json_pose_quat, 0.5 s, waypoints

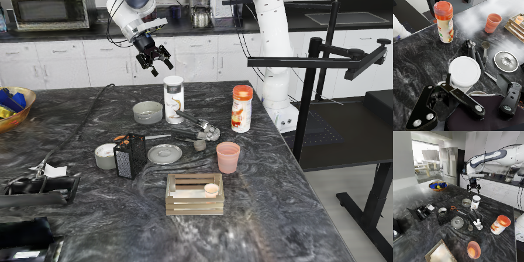R 492 64 206, -50 50 -71, 69 72 3, 90. Camera 606 1318 685, -16 -85 -51, -98 19 -1
{"arm": {"position": [0.492, 0.064, 0.206], "rotation": [0.349, -0.338, -0.860, -0.155], "gripper": 0.090}}

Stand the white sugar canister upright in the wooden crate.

{"arm": {"position": [0.494, 0.046, 0.202], "rotation": [0.358, -0.327, -0.864, -0.138]}}
